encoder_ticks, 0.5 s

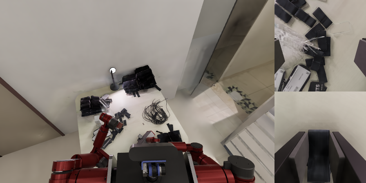R joints 137 -105 0 73 26 -66 -136, 340 38 38, 33 38 -86, 75 -66 0, 22. L joints -107 -108 124 -105 5 109 1, 456 229 130, 28 -19 -94, -57 -82 0, 78. Camera -85 39 1232, 62 1 -78, -2 -100 -3
3607,854,2052,2876,2349,1298,504,22,827,820,3456,850,2110,3293,2061,78

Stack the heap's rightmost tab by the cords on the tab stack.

3586,880,2040,2912,2330,1301,502,34,827,820,3456,850,2110,3293,2062,77
